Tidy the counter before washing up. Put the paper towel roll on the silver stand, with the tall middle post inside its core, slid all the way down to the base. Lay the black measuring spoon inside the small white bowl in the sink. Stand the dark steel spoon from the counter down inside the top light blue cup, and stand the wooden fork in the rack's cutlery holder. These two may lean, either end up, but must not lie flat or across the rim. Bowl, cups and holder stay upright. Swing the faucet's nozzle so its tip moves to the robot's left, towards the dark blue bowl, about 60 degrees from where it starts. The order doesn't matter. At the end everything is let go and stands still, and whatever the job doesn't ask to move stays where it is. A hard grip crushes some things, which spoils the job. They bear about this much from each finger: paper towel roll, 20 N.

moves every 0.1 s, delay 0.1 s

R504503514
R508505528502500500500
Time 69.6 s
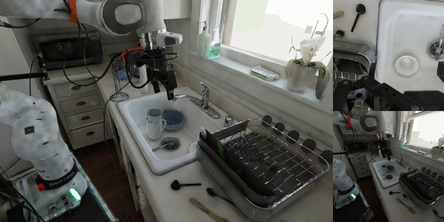C533 R494580390516598492448515584088e375508345

R512507540
R515509549503500501472
R518509552504501501472
R519508551504501502474
R520508551504501502483
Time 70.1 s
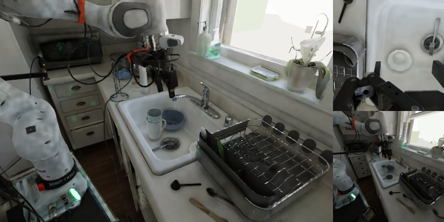C533 R497583402516599495447513584072e381506349

R520508551504501501493
R519508551504501501500
R519508551504501501500
R519508552504501501500
R519507551504501501500
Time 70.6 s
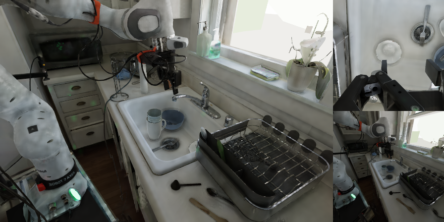C533 R503587419515599499446509584060e392504356

R520508552504501501500
R520509552504501501500
R520509551504501501500
R520512551504502501500
R520515551504502500500
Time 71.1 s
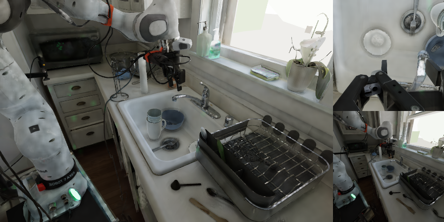C533 R508592435515599503446506584060e402504364

R519516549504501500500
R516524543505501501500
R514531537505501501500
R513534530505501501500
R510534522503501500500
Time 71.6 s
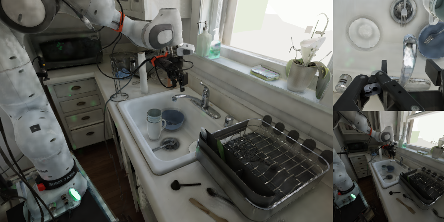C533 R513599448515599507446503584060e411506372

R506529515
R503524510
R501519507
R500515505
R499512505
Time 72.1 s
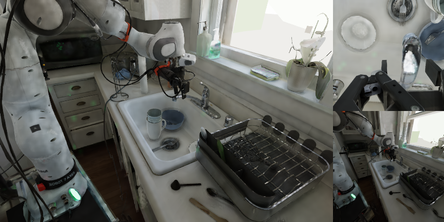C533 R515612452514599508446501584060e417508377

R499510505
R499510504
R499510504
R499510504
R499508504
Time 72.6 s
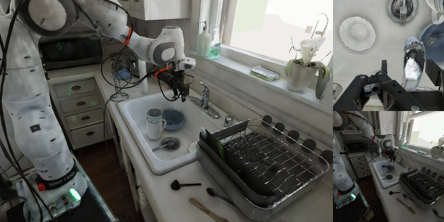C533 R515616452514599508446501584060e418509378

R499504504
R499502504
R499500504
R499500504
R499500504
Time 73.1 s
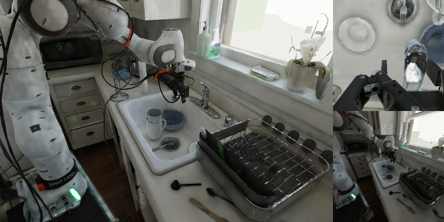C533 R515617452514599508446501584060e419509378

R499500504
R499500503
hold
hold
hold
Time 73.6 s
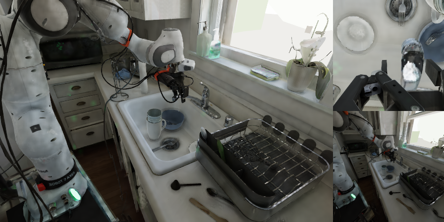C533 R515617453515598509447501584060e419509378

hold
R493500511500508500500
R487500523500516500500
R483500534500522500500
R484500540499524500500
R489499542498526499500
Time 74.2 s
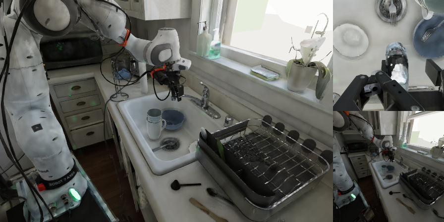C533 R510617460515598509461498592060e418510380

R494499541497526500500
R499499540496527500500
R503499540496527500500
R507499541496527500500
R510499542495527500500
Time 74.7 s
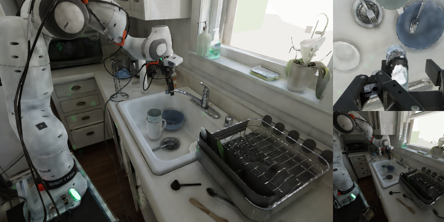C533 R505617477517598505494496600060e421513388

R514499542495527500500
R518499542495527500500
R518499529495519499500
R521499526495518499500
R522499522495517499500
